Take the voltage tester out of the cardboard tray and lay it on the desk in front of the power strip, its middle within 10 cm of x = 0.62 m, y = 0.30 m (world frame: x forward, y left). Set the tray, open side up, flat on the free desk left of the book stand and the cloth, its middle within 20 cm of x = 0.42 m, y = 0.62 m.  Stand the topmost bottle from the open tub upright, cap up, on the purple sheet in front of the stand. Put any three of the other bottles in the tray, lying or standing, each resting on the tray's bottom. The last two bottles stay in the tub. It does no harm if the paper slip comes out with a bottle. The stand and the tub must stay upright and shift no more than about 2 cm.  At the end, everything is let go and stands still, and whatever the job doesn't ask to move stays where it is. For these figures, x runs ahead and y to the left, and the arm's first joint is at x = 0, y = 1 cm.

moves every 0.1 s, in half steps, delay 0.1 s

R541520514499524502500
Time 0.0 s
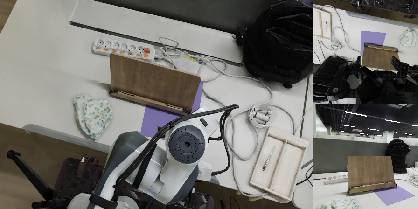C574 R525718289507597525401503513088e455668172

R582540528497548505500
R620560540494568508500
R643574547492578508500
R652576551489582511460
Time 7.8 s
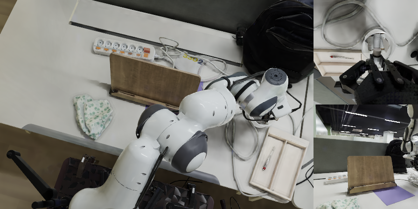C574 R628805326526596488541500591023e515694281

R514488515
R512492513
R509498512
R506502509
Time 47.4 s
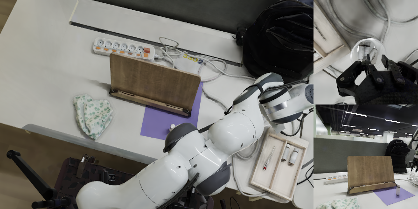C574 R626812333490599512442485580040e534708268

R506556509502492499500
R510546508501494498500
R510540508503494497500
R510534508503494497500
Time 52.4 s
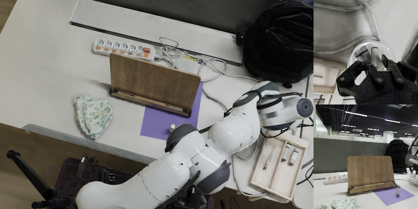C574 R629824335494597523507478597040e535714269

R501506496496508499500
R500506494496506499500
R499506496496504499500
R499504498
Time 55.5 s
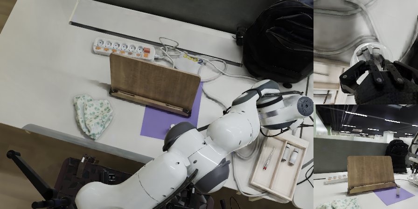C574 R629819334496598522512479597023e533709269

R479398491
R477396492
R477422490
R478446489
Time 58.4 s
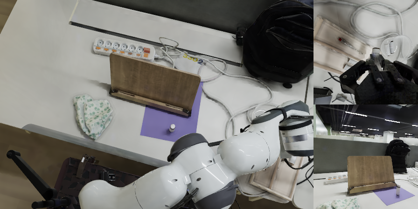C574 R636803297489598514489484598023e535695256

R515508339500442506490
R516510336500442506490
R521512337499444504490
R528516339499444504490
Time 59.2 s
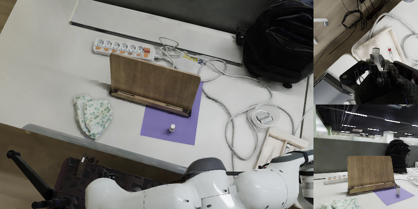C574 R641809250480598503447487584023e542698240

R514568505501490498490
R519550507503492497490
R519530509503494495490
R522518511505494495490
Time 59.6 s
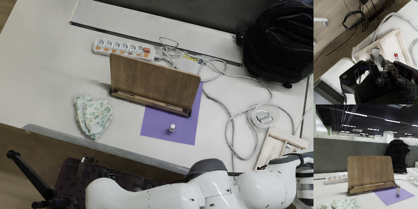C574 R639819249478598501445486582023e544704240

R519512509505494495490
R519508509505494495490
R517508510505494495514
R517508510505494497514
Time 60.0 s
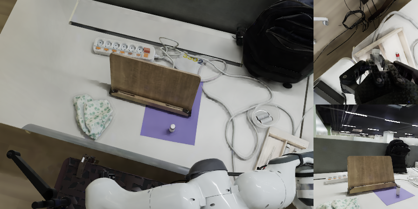C574 R640820249479598501444487582023e545705241

R517508508505496497514
R514508507503496497508
R510508506
R507506502
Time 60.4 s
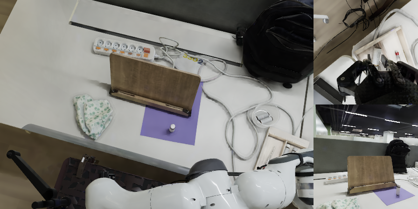C574 R642820250480598502442487581037e545706241

R502504501
hold
hold
hold
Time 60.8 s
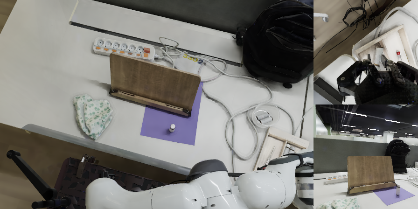C574 R642821250480598502442487580037e545707240

hold
R498476501
R498454501
R497436511499496498500
R491424519499490496500
R482438548496472486484
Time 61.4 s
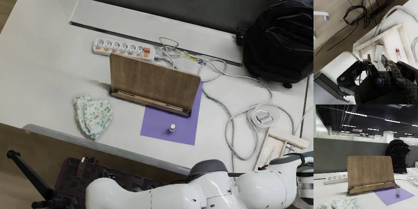C574 R645817251483598503441487580037e545705241

R472460574493458481484
R464484590489448474487
R457498596488442472500
R456500592488440470500
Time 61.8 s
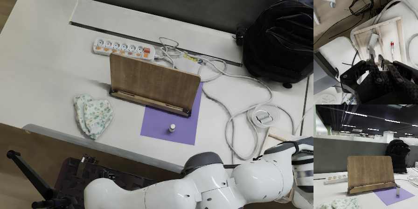C574 R647813263494600500426496567021e541699246

R456498584488440470500
R459490548490458480500
R461486517493476489500
R466482490495488497500
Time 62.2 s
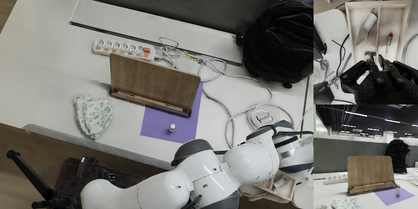C574 R645815278510599496412510545021e537695253

R473482478496494499500
R475484478
R476486481
R475490484
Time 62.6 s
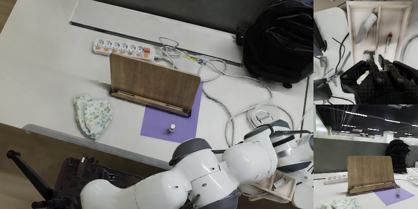C574 R644814277512599496410512542021e535693253

R476496488
R481504491
R488508495
R496508499
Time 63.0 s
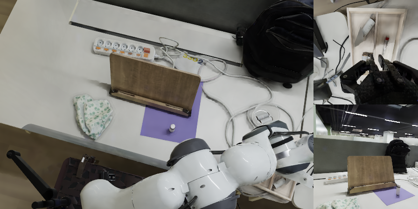C574 R642812275511599495410512542021e534689252

R502506501
R505502503
R507500502
R507500502
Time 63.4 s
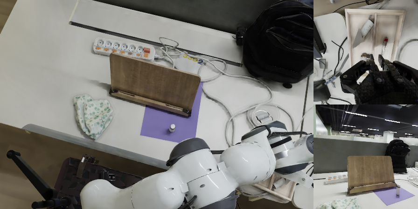C574 R641812275511599495410512541021e534689252

R507502502
R507502502
R507502502
R507502502
R507502502
R505502503
R504504501
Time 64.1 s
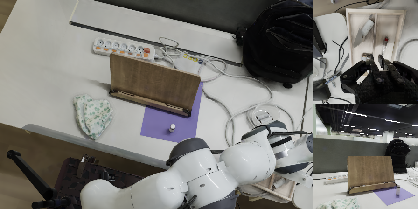C574 R641812275511599495410512541021e534689253

R502506501
R502506501
R502504499
hold
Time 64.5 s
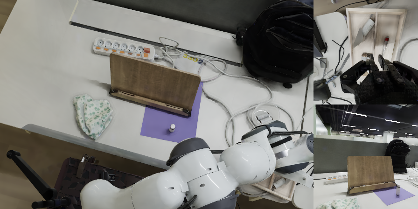C574 R641812276511599494410512541021e534689253

hold
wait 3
R499520498
R501542496
R503556495
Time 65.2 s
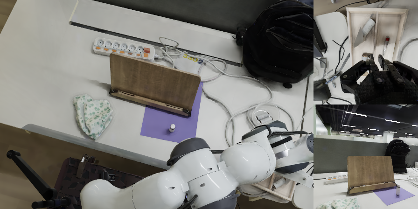C574 R642813275511599494410512541021e534691253

R507564496
R514560498
R515554500
R515544502
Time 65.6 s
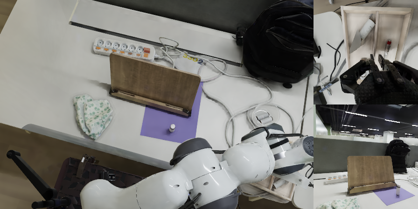C574 R641822274509599493410511541021e536695254

R514536505
R510526506
R508520506
R508512506
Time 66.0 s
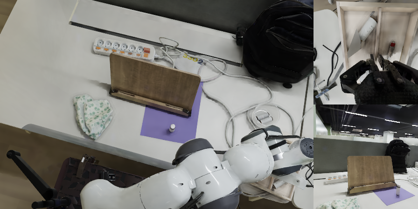C574 R642827273509599493410512541021e538699254

R508506506
R506502507
R506502507
R506502507506500498479
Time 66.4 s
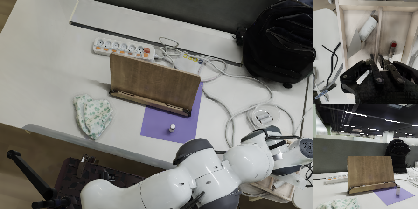C574 R642828273510599493410512541021e539700254

R504502507504500499479
R501502504504500499481
R501502504502500499491
R501500504502498499495
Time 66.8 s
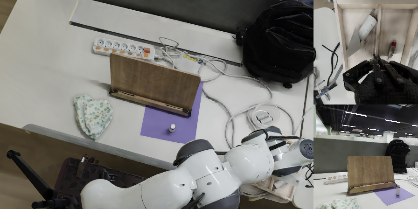C574 R643828274510599494410512542005e539700253

R501500502500498500495
R501500502500498500495
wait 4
R498492494
R498486486
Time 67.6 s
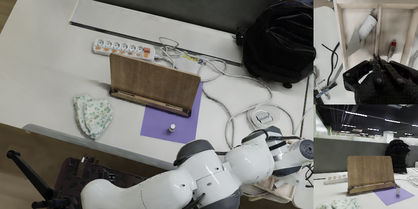C574 R643828274511599495410512542005e539700253

R498472478501500502495
R495458472501500504495
R490438472505502509495
R483420474506502515495
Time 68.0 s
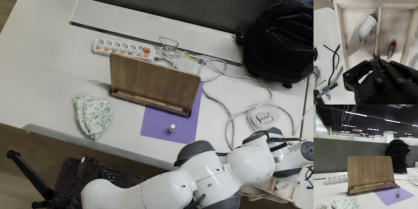C574 R644828272511599495410512541005e539699252

R475406476508502521495
R471398477508500523495
R475418484507500517495
R478442489503500512495
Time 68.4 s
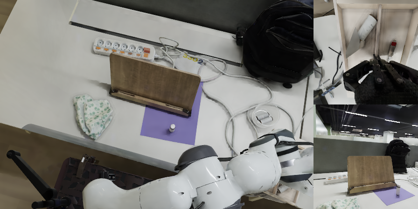C574 R643819269504600499409504542005e539695248

R478464494502500508495
R479478497500500506495
R479480497500502506495
R480480493500502506495
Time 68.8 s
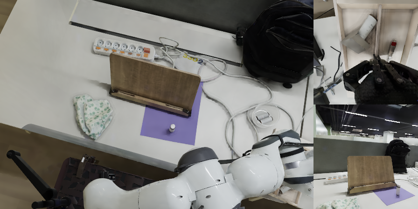C574 R643815269502600500409502542005e538693247

R483480492
R488480493
R490486494
R491494496
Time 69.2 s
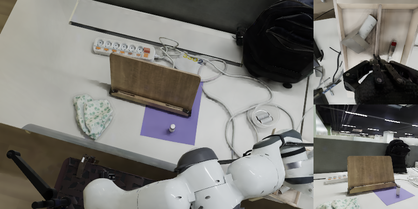C574 R641813269500600500409500542005e538692246

R493500496
R495504497
R500504500
R504502501
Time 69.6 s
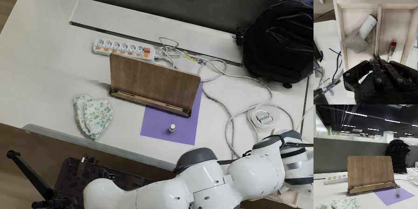C574 R640813268499600500409499542005e537691246

R506502500
R506500500
R506500500
R506500500
R506500500
R506500500
R504500501
R504502501
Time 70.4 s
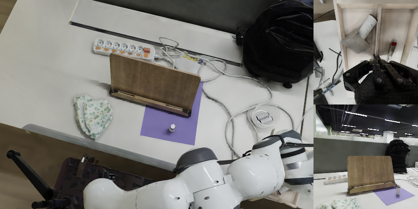C574 R640813268499600500409499542005e537691246

hold
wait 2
R448492516
R394480530498498501495
R342470544
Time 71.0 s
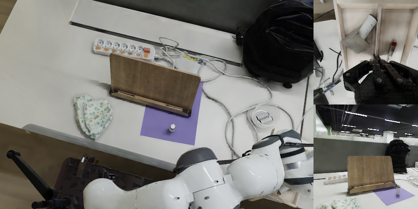C574 R639813269500600501409500542005e536689247

R306458548498496501495
R288450544
R280448536498496501495
R280450529498494501495
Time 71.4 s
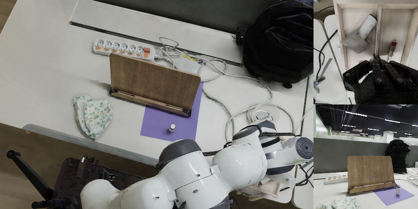C574 R617810279500600500409499541005e525676250

R284454527
R287458525498494499495
R290460527498494499495
R293462530499494496495
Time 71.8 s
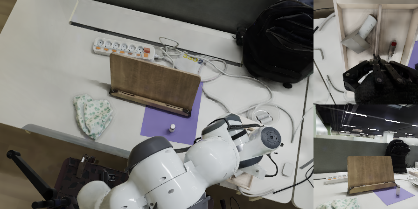C574 R588806286498600500408498539005e509663249

R296464534499494496495
R298468535499494496495
R302470534501492496495
R305472535501492496495
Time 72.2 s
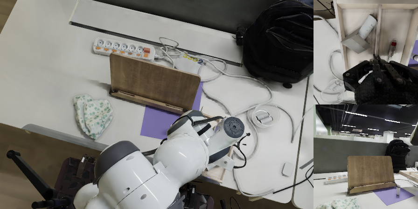C574 R559803293498600500407498538005e494655245

R308474534501492496495
R310478534501494496495
R313480535501494496495
R315482535501494496495
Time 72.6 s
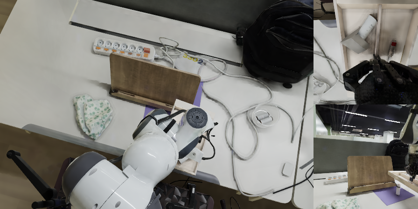C574 R531802300498600499406498535005e481651241

R317484536501494496495
R318484538503494495495
R318486540503496495495
R319486542503496495495
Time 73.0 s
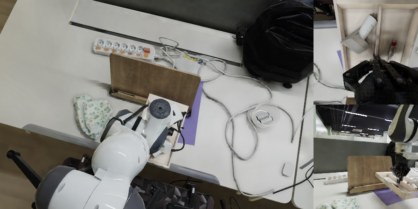C574 R503802307498600499405499532005e472649238

R319488542
R321490543501496498495
R322490545501494498495
R323492551
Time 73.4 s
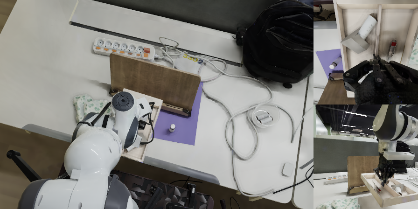C574 R475801312499600499405500531005e466649237

R321494558
R322502562500496500495
R320510564
R323516568496494501495
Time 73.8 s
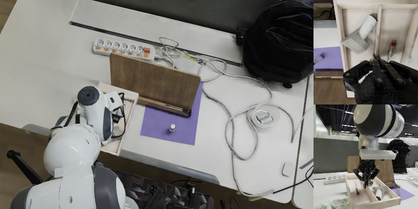C574 R449800319501600502404500529005e462650241

R323522572494496502495
R325526573492496502495
R326530577492496502495
R331534580494496500495
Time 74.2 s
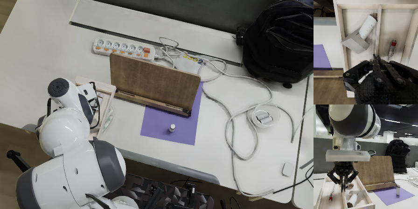C574 R424801328500600503404499527005e462654253

R338536584494498500495
R343540587495498497495
R348542590495498497495
R351546593495498495495
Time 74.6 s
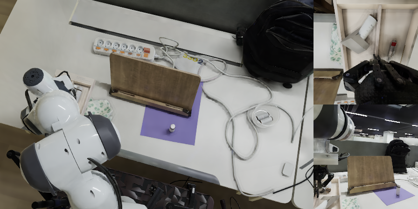C574 R400805337498600502404498526005e457662268

R354548597497500495495
R357550600497500495495
R359552602
R362554603
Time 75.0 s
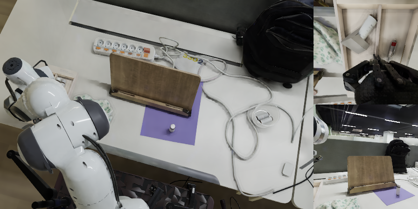C574 R379809348498600500404498526005e448675280

R362556605
R401544580
R441534557
R477522537
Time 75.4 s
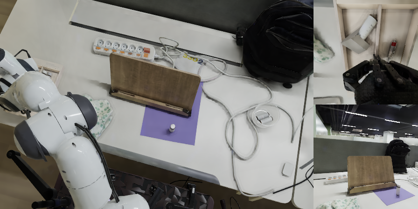C574 R361815359497600500403498526005e438689288

R497510526500500494495
R505502519500500494495
R504500514500498494495
R502502508
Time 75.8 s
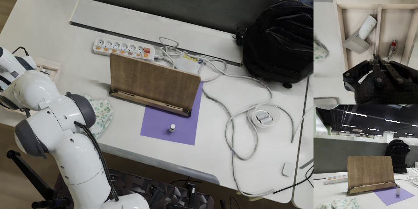C574 R360817362498600499403498526005e436694290

R499504504
R498506501
R498504499
hold
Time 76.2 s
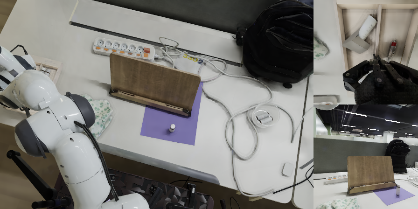C574 R360817363500600500403500525005e436695290

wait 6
R501516498
R501534498
R501554498
R500568500
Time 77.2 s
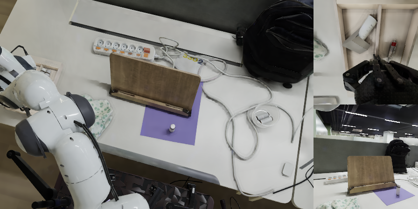C574 R360819362501600499403501525005e435696290

R497566505
R494560510
R491544513
R491532515
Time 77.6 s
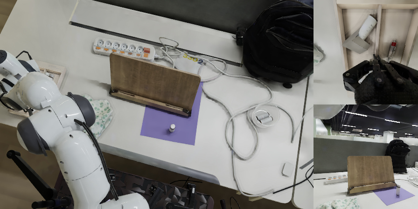C574 R361827361501600497403502525005e434701292

R491522515505502503495
R493516514505502503495
R495512514
R495512512
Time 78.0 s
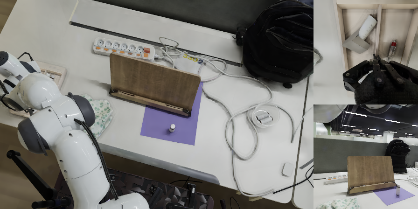C574 R360830361501600497403501526005e434703293

R495510512
R494510510
R494510510504500501522
R494510510504500501522
R496508509504500501521
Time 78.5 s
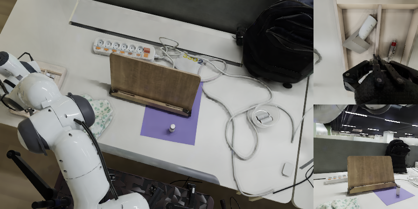C574 R360830362501600498403501526010e433703293

R499510504502500501511
R500510500
R501508498
R501504498
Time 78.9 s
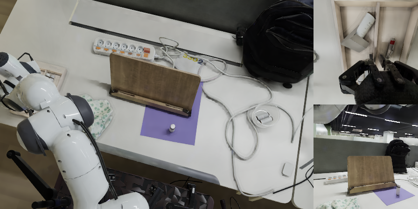C574 R359831363500600500403500526026e433704292

hold
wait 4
R502476499
R502456499
R495436497
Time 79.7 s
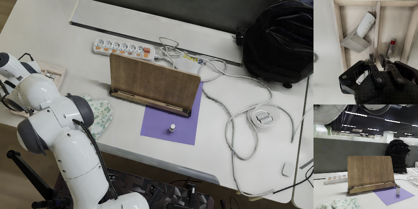C574 R359831363500600500403500526026e433704292

R490424492
R473426482496504499500
R458434474495508497500
R443442472495512497500
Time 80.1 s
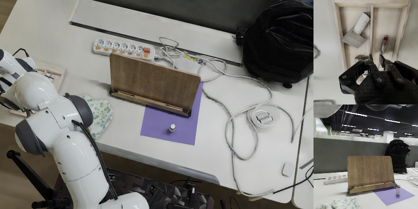C574 R356823365499600502404498527026e432701291

R435450472495512497500
R455464477493510498500
R477478485493506498500
R498492492493504498500
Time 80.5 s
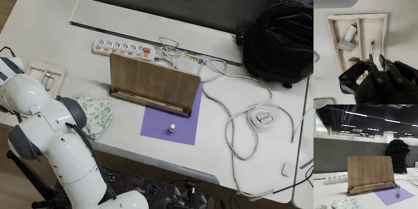C574 R347816362499600502405498531026e429700288

R509498495495504497500
R509502495495502497500
R507502494493502498500
R505500495
